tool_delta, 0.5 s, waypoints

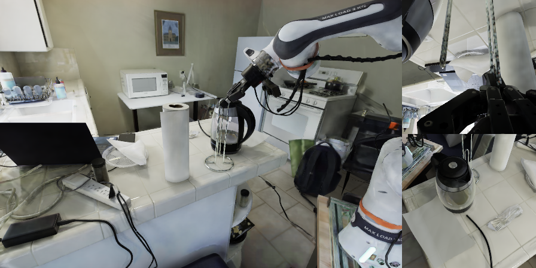R 92 204 708, -67 75 1, -2 0 -100, 4. Camera 468, 1 42 91, 100 -3 0

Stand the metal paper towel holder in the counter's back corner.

R446523465501500500496
